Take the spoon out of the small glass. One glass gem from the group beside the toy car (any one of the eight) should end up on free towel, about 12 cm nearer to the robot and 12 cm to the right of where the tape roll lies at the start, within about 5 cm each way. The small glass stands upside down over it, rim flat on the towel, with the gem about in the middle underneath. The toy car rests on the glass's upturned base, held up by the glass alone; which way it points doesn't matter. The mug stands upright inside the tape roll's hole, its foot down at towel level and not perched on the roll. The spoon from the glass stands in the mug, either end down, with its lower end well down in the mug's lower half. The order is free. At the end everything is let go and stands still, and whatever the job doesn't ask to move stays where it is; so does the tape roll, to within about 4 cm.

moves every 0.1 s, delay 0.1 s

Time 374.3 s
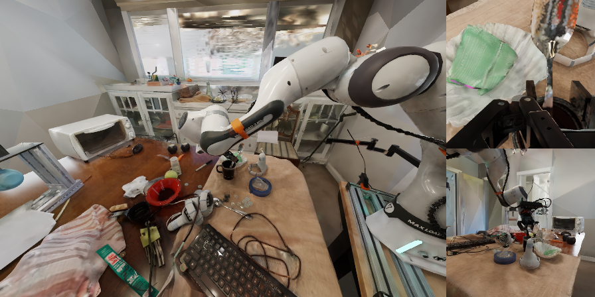C532 R516603392558573536555498417036e583507337

R496505500
R497504500
R498503500
R499502500
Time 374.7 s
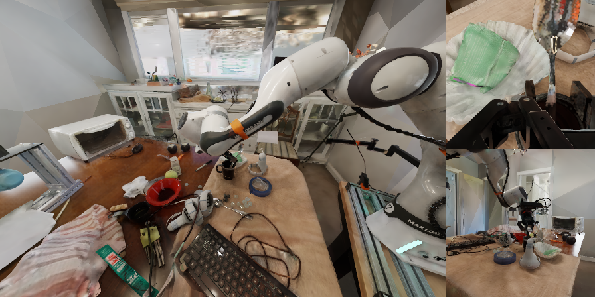C532 R516604392557574537555499416037e583507337

hold
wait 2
R494491494
R487481489
R483475479497499502500
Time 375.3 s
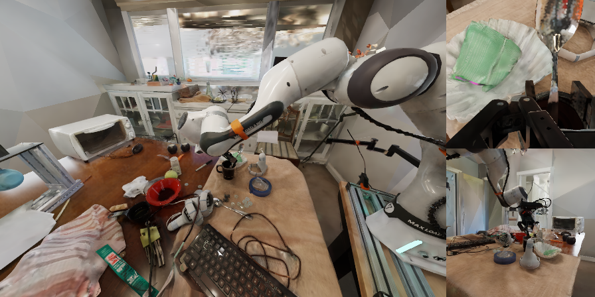C532 R514604392555574537555501417037e583507337

R485471470495499504500
R497481459489497509500
R510489452485495514500
R520499448481493520500
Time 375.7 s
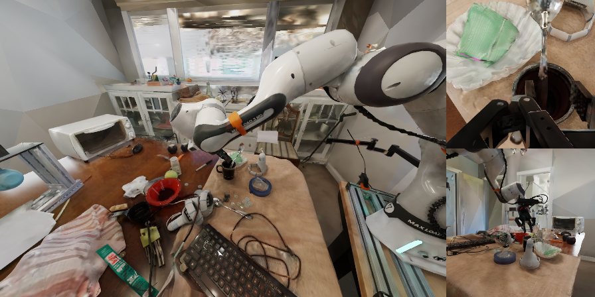C532 R507599383549580534556501417037e584504335

R531505446479492523500
R538509444479492523493
R542511443479491523493
R542517445481491522495
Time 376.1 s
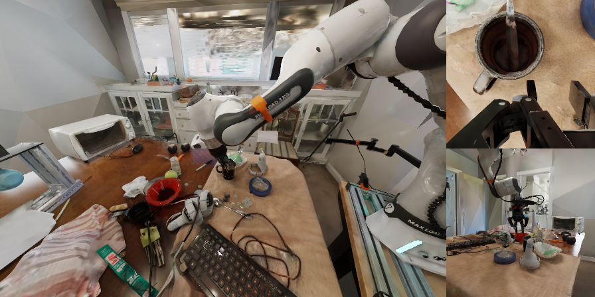C532 R506603369525595518561499420032e596489336

R539522448483491521500
R535527460488492515500
R530530471492493510500
R523524482495494505500
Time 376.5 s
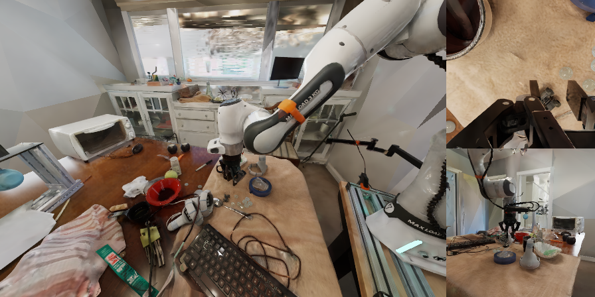C532 R512611356504600503565500424029e606480337

R516518488497495503500
R510509492498496502500
R507503494499496501500
R506501495499496500500
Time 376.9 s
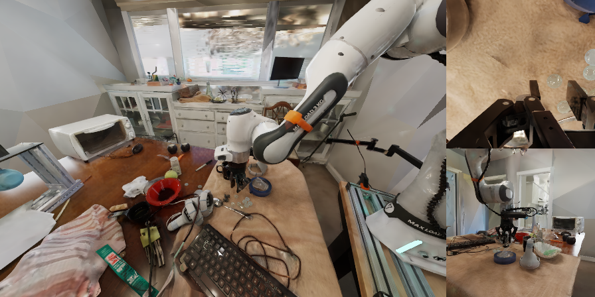C532 R515617353501600501566500424029e607480337

R506500496499496500500
R506500496499496500500
R506500496499496500500
R506499496499497500500
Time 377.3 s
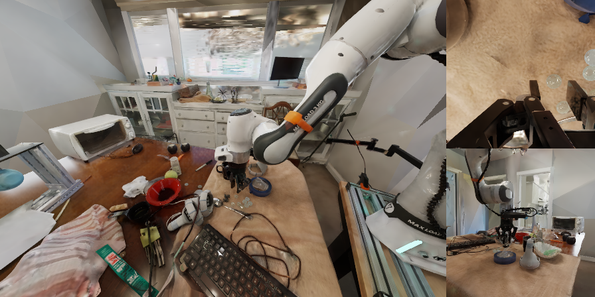C532 R515617353501600501566500425029e607480337

R505499497
R504498499
R503497500
R502496500
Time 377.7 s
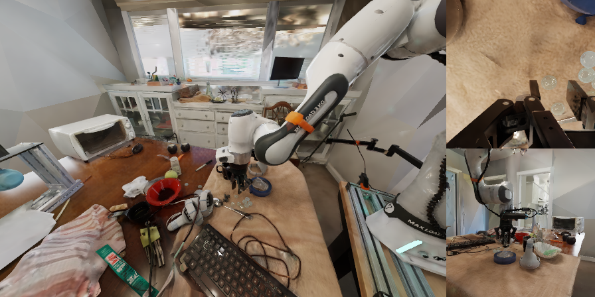C532 R516618352501600500568499427029e607480338

R501496500
R501497500
hold
hold
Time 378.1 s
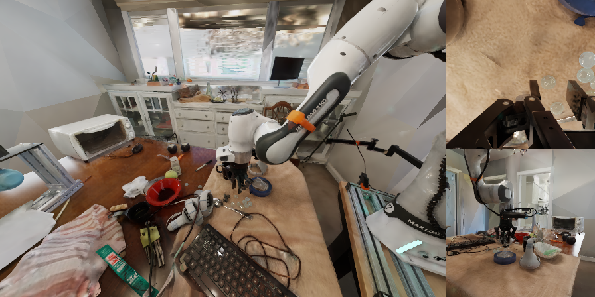C532 R516617352500600500568500427029e608479338

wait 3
R499510500
R498519500
R497526500
R496532501
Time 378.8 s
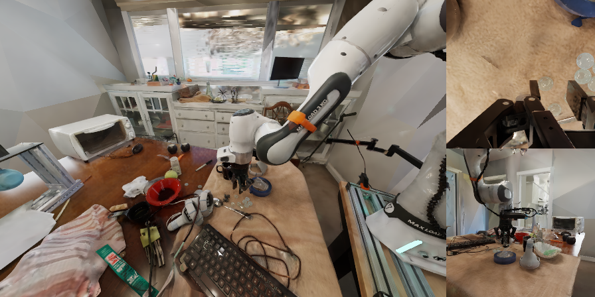C532 R517618352500600500568499427029e608480338

R495532501
R494530501
R492519499
R491510498
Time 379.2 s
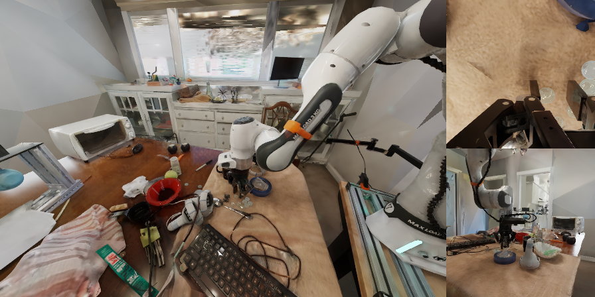C532 R518625351501600498568498427029e605482340

R492504500
R494502503
R494502504
R494502504
